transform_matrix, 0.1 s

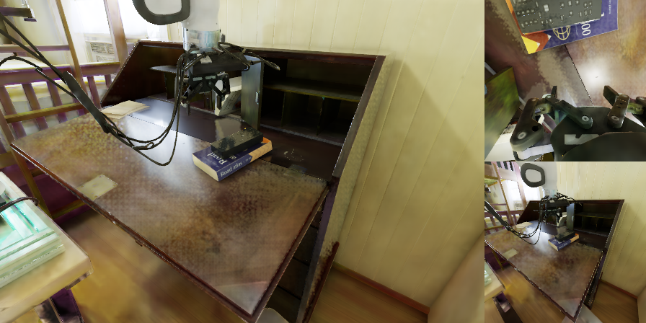R 496 -228 83, 13 15 -98, -89 46 -5, 90. Camera 2 -688 289, 73 48 -48, 56 -83 2
matrix: -0.440 -0.888 0.134 0.496 -0.878 0.457 0.145 -0.228 -0.190 -0.054 -0.980 0.083; gripper: 0.090

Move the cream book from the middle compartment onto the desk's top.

matrix: -0.566 -0.783 0.258 0.534 -0.753 0.619 0.225 -0.208 -0.336 -0.067 -0.939 0.082
